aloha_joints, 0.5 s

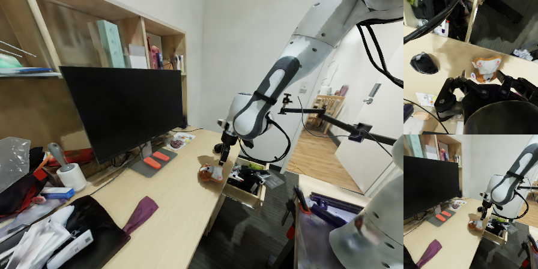R joints -46 22 25 -143 -12 172 -33, 485 -140 100, 18 5 -98, -38 93 -2, 88. Camera 268 378 520, 49 -74 -45, -82 -57 4
[-0.801, 0.383, 0.430, -2.493, -0.213, 3.002, -0.568, 1.00]

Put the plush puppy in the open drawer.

[-0.720, 0.370, 0.444, -2.481, -0.204, 2.964, -0.510, 1.00]
